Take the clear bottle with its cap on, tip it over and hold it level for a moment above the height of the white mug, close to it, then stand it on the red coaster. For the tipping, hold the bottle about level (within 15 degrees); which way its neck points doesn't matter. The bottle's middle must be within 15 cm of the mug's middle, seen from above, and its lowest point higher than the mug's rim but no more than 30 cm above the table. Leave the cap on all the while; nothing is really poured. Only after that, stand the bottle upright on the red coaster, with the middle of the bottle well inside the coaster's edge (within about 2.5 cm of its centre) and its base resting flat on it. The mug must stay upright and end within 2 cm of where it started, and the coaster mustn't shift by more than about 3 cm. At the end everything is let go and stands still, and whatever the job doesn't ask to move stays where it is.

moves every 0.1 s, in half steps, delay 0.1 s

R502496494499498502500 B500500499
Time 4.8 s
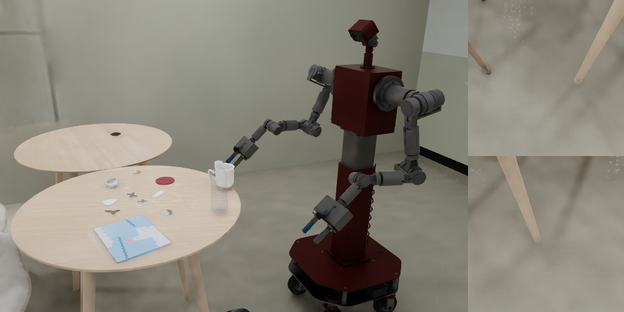C520 R493713786433570476466499594074e601670833 L575721613430566472460498592074e689673655 E500539

R507492488 L501496498
R519470460499486508500e496496531 L501496498
R528450432497476514500e496494542
R539432410493468517500
R547418392490464520500
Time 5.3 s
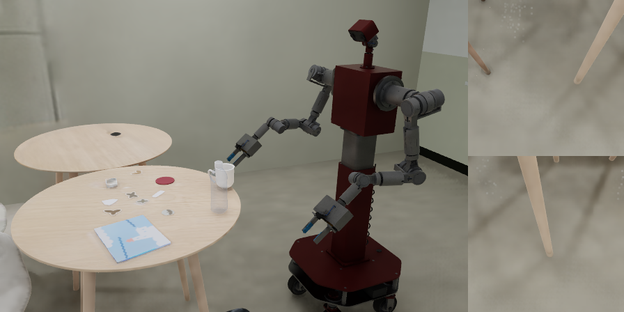C520 R496703776431563466456500590074e601669837 L574721613430566472460498592074e689673655 E500539

R550414384487464521500
R550412382485462520500e466484529
R550414382485462520500e450478533
R548418388486462518500
R544438403486468514500
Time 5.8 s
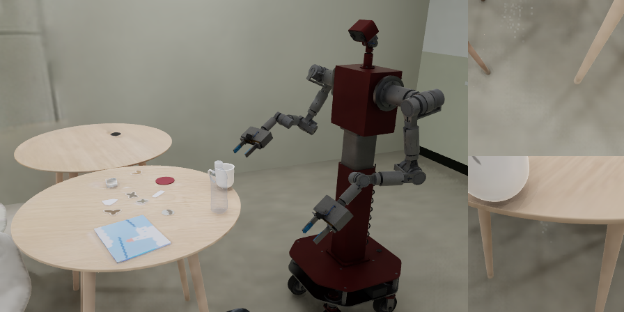C520 R508680745437544436429501570074e595666842 L574721613430566472460498592074e689673655 E500539

R534454421487474510500
R524480452493484506500e464480513
R514492477498492504500e468480521
R507504494503496503500
R505504498
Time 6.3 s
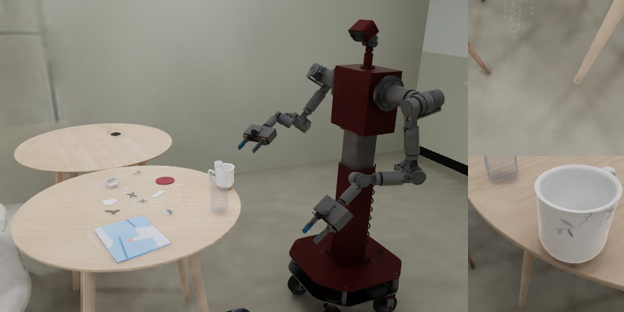C520 R514670730446534423418501558074e587662843 L574721613430566472460498592074e689673655 E500539

R507506499
R507506499
R507506499
R506506500
R504504500
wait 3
B505502504
B509503508
B514505512
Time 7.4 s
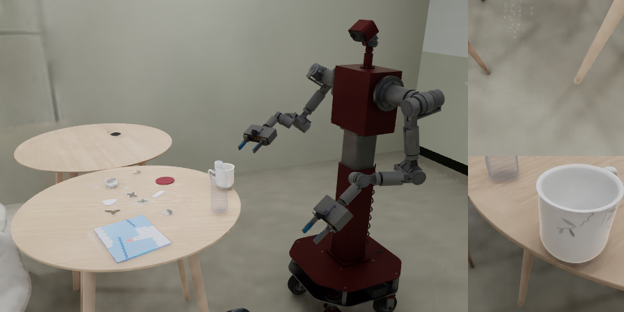C520 R514671730446534423418501557074e586662842 L574721613430566472460498592074e689673655 E500539

B516506513
B517507514
B517507514
B517507514
B517506514
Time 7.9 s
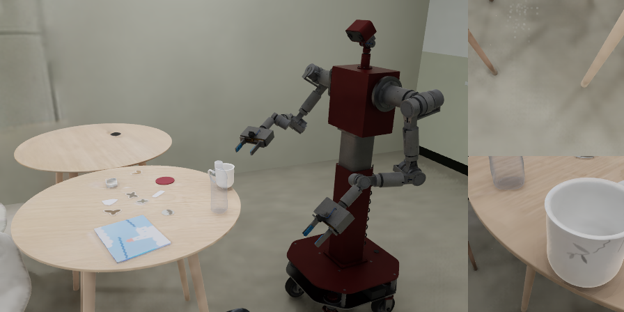C520 R510671722449534421416501555074e580662837 L575721607431566469457498590074e688673653 E500539

B517506514
B517506514
B517506514
B517507514
B517507514
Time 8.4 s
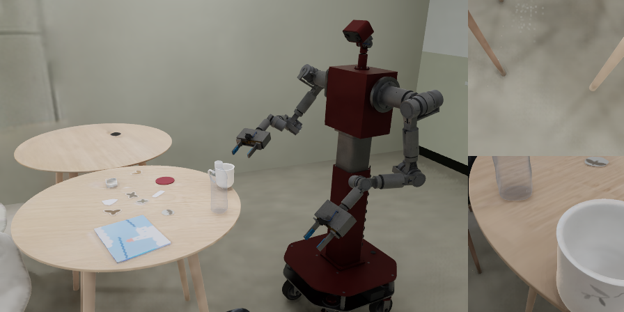C520 R507671713452534419414501552074e572662830 L575721600433566467454498589074e686673650 E500539

B517507514
B517506514
B517506514
B517506514
B517506514
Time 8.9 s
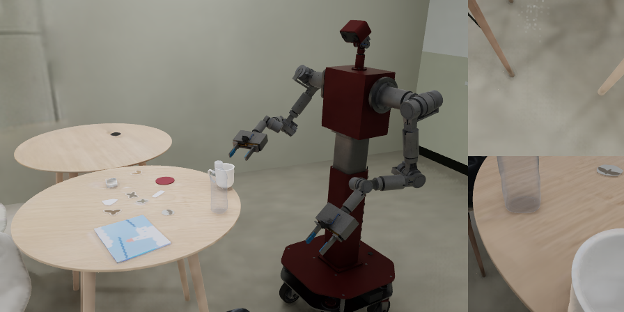C520 R504671703455534418412501548074e564662823 L576721593434566464451498587074e685673647 E500539

B517507514
B517507514
B517507514
B518506514
B518506514
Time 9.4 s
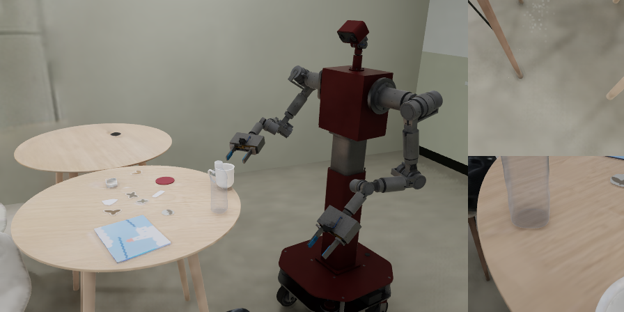C520 R501671694458534416411501545074e557662815 L577721587435566462448498585074e684673644 E500539

B518506514
B517506515
B517506515
B517506514
B517506514
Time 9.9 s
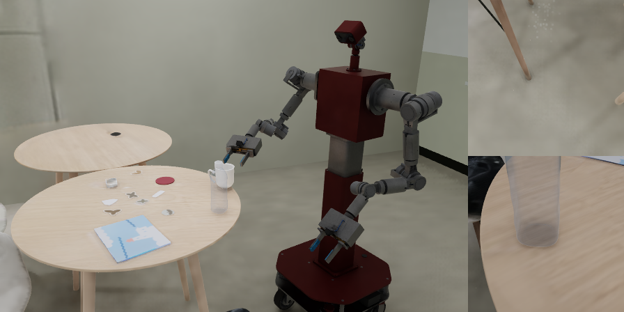C520 R498671684461534414409501542074e550662808 L578721580437566460445498583074e683673642 E500539

B512505510
B508503506
hold
hold
hold
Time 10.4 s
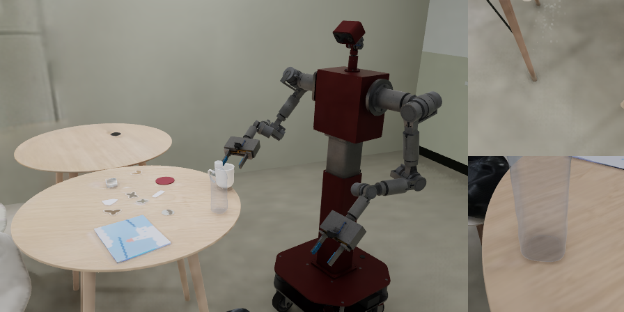C520 R497671678463534414408501540074e545662803 L579721576438566458443498582074e683673640 E500539

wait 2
R501504498
R505510496500504500500
R510526485500514500500
R518538473500520500500e564530454
R507536454500516500500e547518440
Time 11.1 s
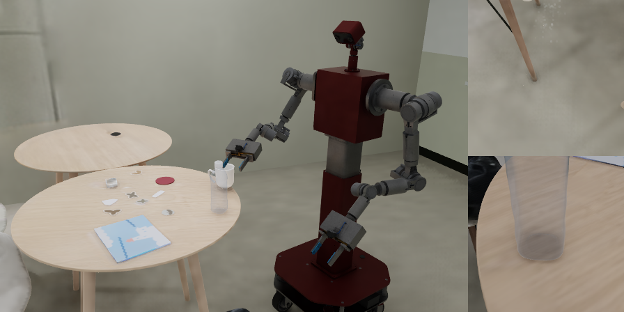C520 R498674676457534416411501546074e551665798 L579721576438566458443498582074e683673640 E500539

R491526441499512502500
R480510443497508501500
R477500448
R482498469
R492496483
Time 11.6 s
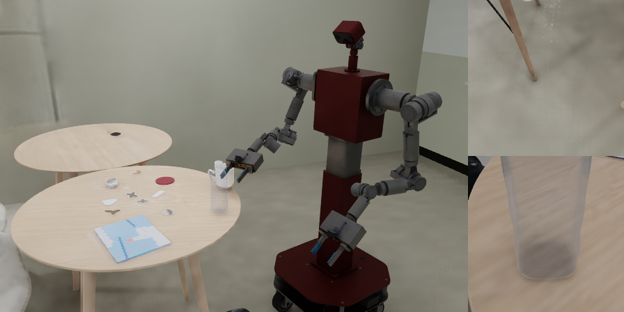C520 R495680663450534420415500553074e558667784 L579721576438566458443498582074e683673640 E500539

R497498493
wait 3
R498500499
R497500498
R489500488
R484500477
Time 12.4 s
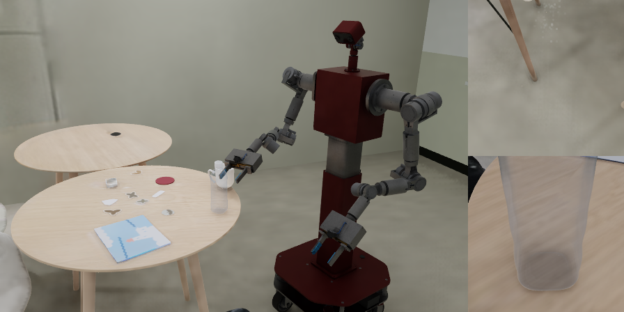C520 R493680661450534420415500553074e556666781 L579721576438566458443498582074e683673640 E500539

R477498463
R472498455
R470496451
R471496449
R479496459
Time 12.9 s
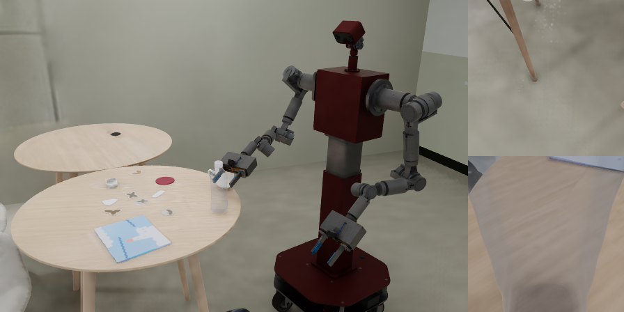C520 R487681651450534420415500553074e552661771 L579721576438566458443498582074e683673640 E500539

R484496470
R490498483502500501495e483484486
R494498491500500500495e483490496
R497500498502500501493
R500500500500500500493
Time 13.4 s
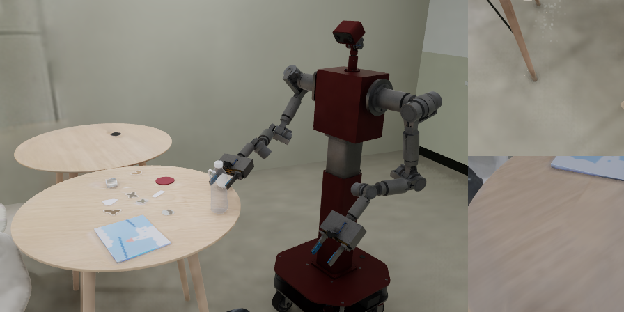C520 R484680645451534420415501553069e549657765 L579721576438566458443498582074e683673640 E500539

R500498500500500500493
R498500499500500500493
R498500499500500500493
R500500500500500500495
R500500500500500500495
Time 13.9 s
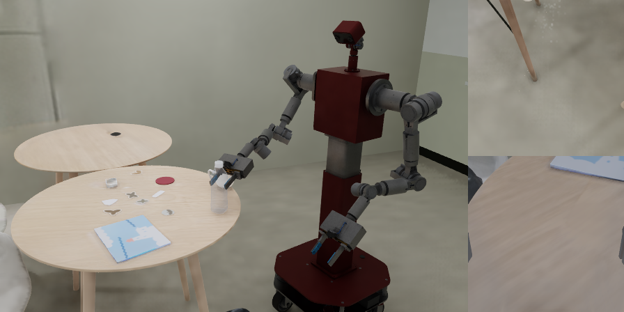C520 R484680645451534420415501553063e549657765 L579721576438566458443498582074e683673640 E500539

R500500500500500500506
R500488500
R500476500
R500448500
R499424502
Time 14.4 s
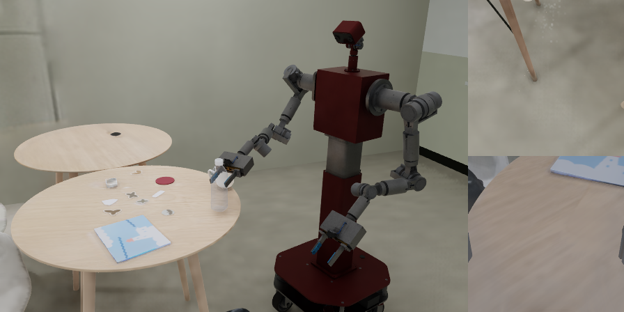C520 R484677645451534420415501553063e548656765 L579721576438566458443498582074e683673640 E500539

R500438500
R497464501
R497486501e483492503
Re489494505
hold
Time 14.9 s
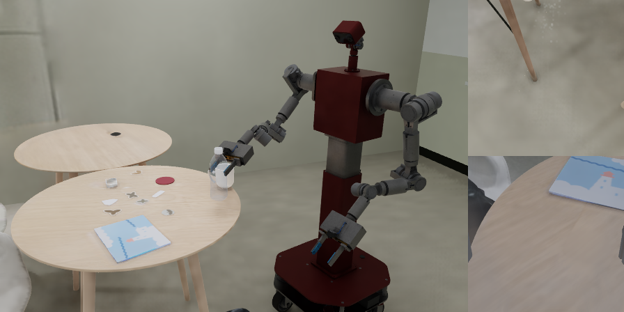C520 R483665646450534420415501553063e542653766 L579721576438566458443498582074e683673640 E500539

hold
hold
R503492507500498500500
R506482513
R513458542500490500500
R522434568500484500500
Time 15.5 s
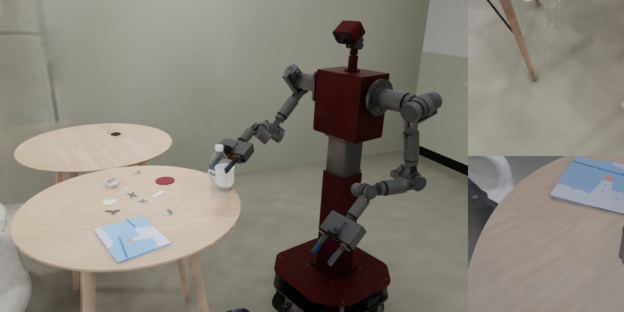C520 R485661648453534419414501550063e539653770 L579721576438566458443498582074e683673640 E500539

R526428597499482497500
R534428614497478493500
R534454622492484473500
R534476622487492458500e477474639
R535494620486498442500e495476636
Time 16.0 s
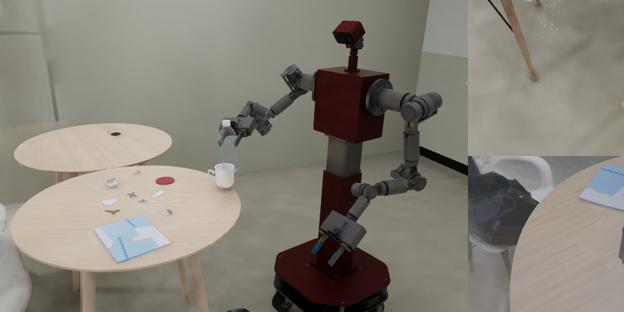C520 R494644674471533410408515535063e528650797 L579721576438566458443498582074e683673640 E500539

R533502616484502431500
R524504589485510425500
R518504563488514424500
R512502532490520426500
R504502512491526424500
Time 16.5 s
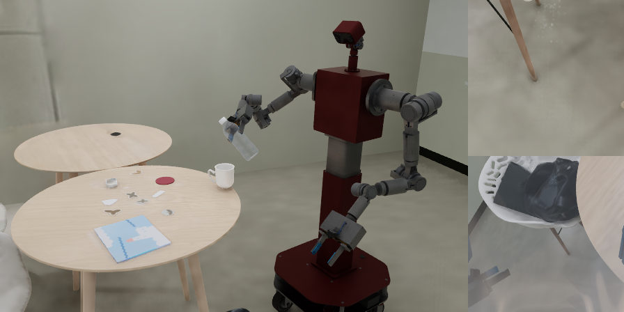C520 R501644697486533407435568534063e531647822 L579721576438566458443498582074e683673640 E500539

R501502503490526426500
R500502500490526426500
R501502498492522437500
R501500498493518450500
R500500500496512471500
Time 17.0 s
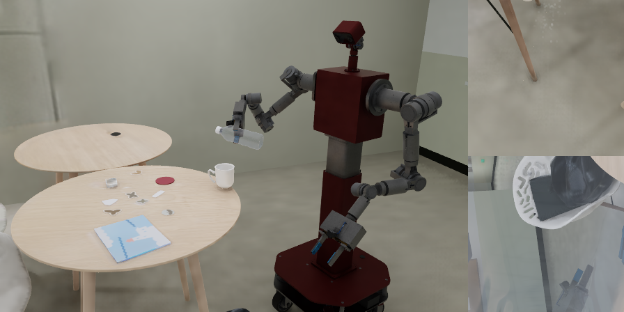C520 R501644698488533407507594533063e535652819 L579721576438566458443498582074e683673640 E500539

R502502501499504487500e508510488
hold
hold
hold
hold
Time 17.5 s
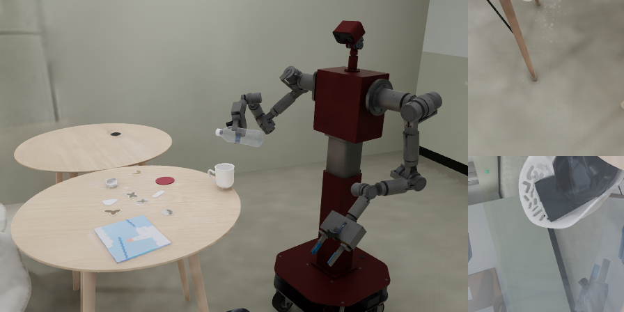C520 R501644698488534407517593531063e536654817 L579721576438566458443498582074e683673640 E500539

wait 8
R500500500501500503500
R500498500502498508500
R498500499504490527500
R497500501505484542500
R481498507507486558500
R464500510511486570500
R433500520517494572500
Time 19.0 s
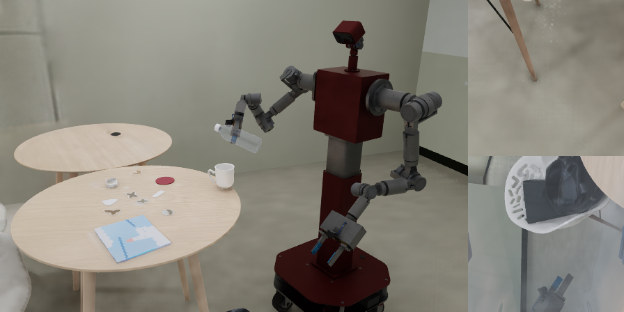C520 R500644699486534407486592536063e535652819 L579721576438566458443498582074e683673640 E500539

R403498529517502572500
R387498535521506572500
R381500538525508570500
R379498537531508569500
R381498538535508567500e481484492
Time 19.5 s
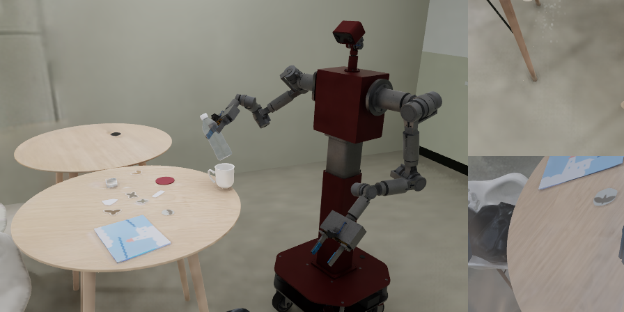C520 R472645708459535415431549553063e531646823 L579721576438566458443498582074e683673640 E500539

R381496538534512557500e478484486
R382498536530516544500
R380498535523524527500
R380500535513530513500
R386514534506532506500e481496453
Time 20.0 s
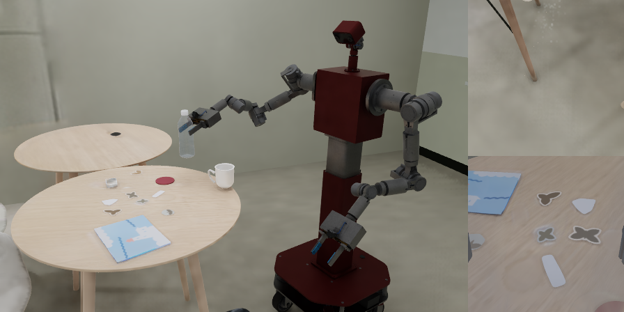C520 R442645717435534432429504570063e526642819 L579721576438566458443498582074e683673640 E500539

R388530534501532503500e486502445
R410552526501526503500
R433572518500520500500
R464582507500510500500
R488584499
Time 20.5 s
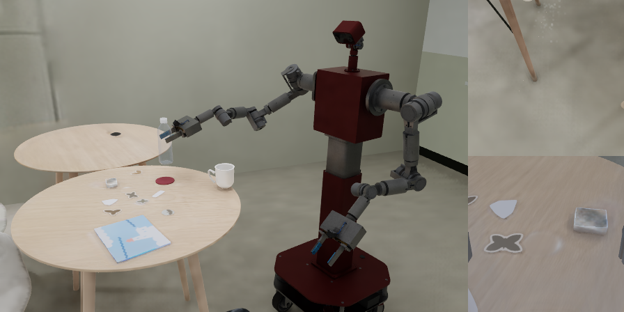C520 R415656726419534453450500586063e524644805 L579721576438566458443498582074e683673640 E500539

R499572497
R501556498
R502532497
R502514497
R501504498
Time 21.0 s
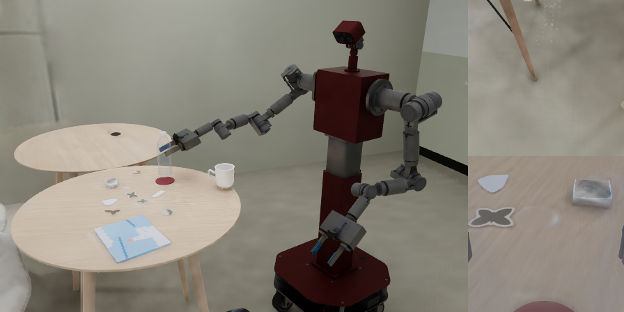C520 R414673726418534454451500587063e528650800 L579721576438566458443498582074e683673640 E500539

hold
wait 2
R501502498
R501504498
R502512497
R502518494
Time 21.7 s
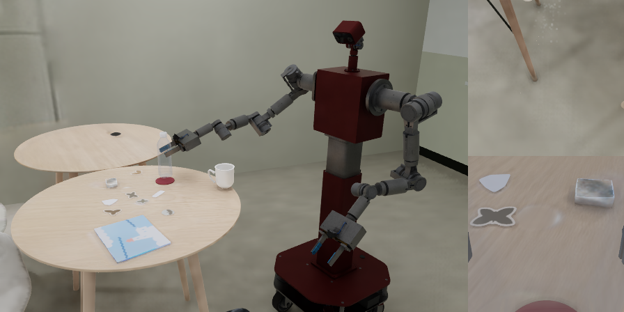C520 R414674725418534453450500587063e529651800 L579721576438566458443498582074e683673640 E500539

R502522494
R502522497
R501514498
R501506498
hold
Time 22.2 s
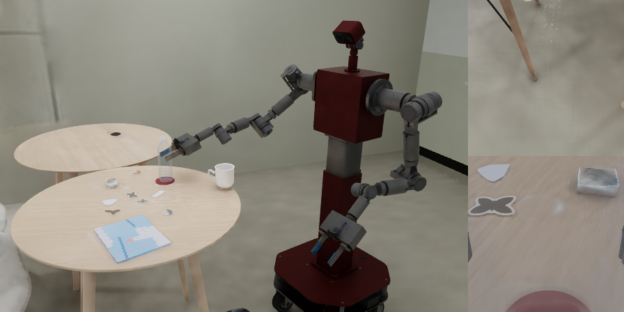C520 R414678725418534453451500587063e530652797 L579721576438566458443498582074e683673640 E500539

hold
hold
hold
R500502500500502500514
R500500500500502500512
R500500500500500500505
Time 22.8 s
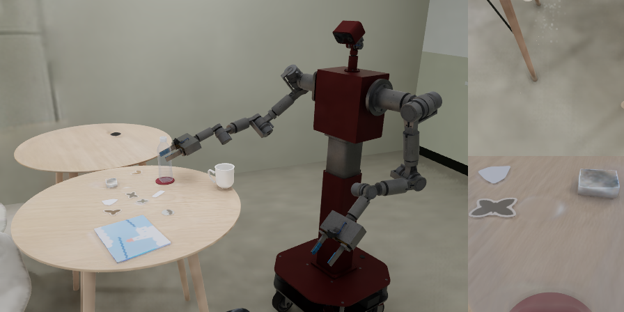C520 R414678724418534453451500587072e530653797 L579721576438566458443498582074e683673640 E500539

hold
hold
hold
R503500502
R505500503
R521500512
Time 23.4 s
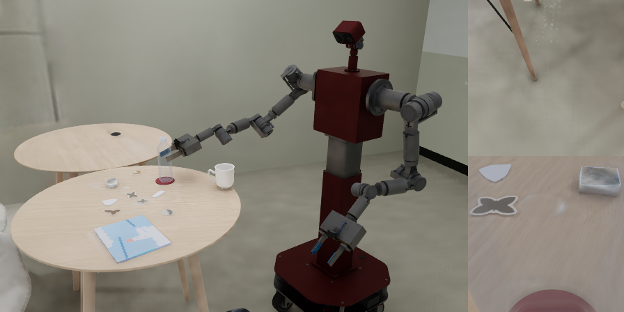C520 R415679724418534453451501587074e531653797 L579721576438566458443498582074e683673640 E500539

R534500521
R553502533
R565498539
R569494544
R571488545
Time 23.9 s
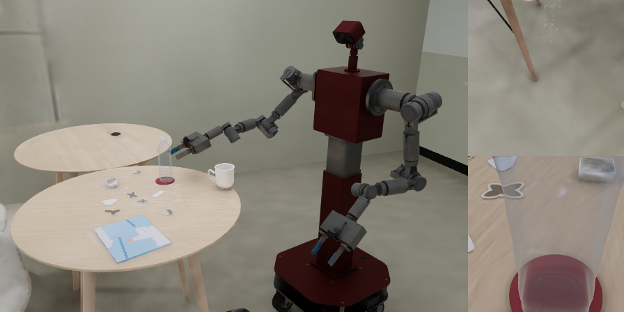C520 R428677731418534453450501587074e538658808 L579721576438566458443498582074e683673640 E500539

R558484536
R543484529
R525490517
R509496508
R502498504
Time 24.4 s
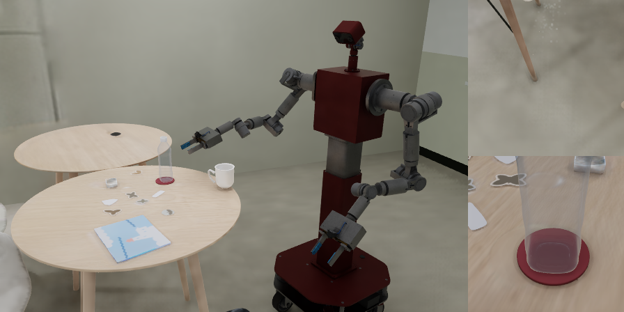C520 R439674738418534453450501587074e546659819 L579721576438566458443498582074e683673640 E500539

hold
hold
hold
hold
hold
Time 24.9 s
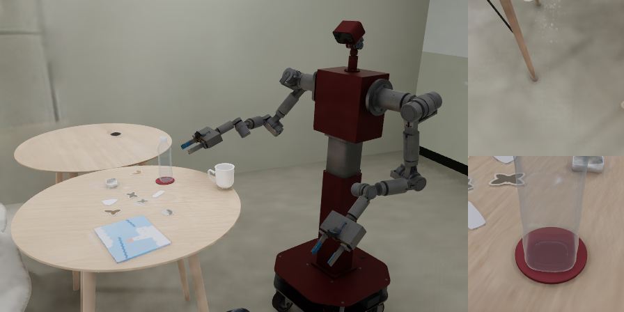C520 R439674738418534453451500587074e546659820 L579721576438566458443498582074e683673640 E500539

hold
hold
hold
hold
hold
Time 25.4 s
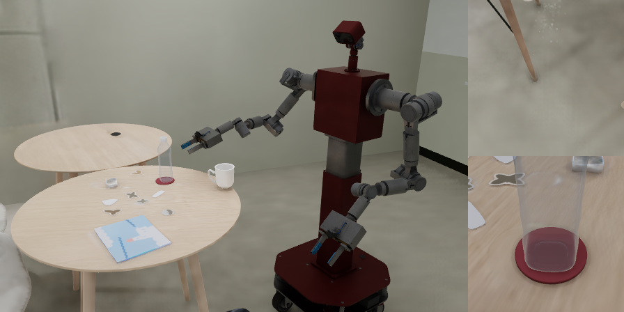C520 R439674738418534453451500587074e546659820 L579721576438566458443498582074e683673640 E500539

hold
hold
hold
hold
hold
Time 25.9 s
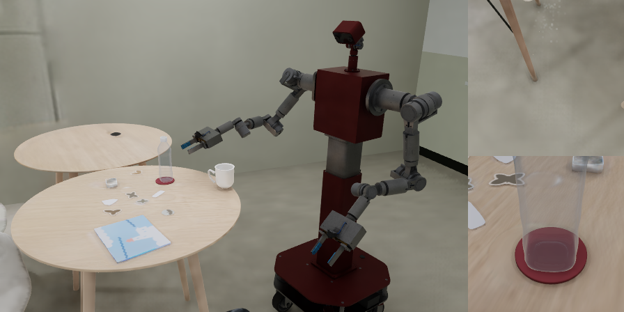C520 R439674738418534453451500587074e546659820 L579721576438566458443498582074e683673640 E500539

done
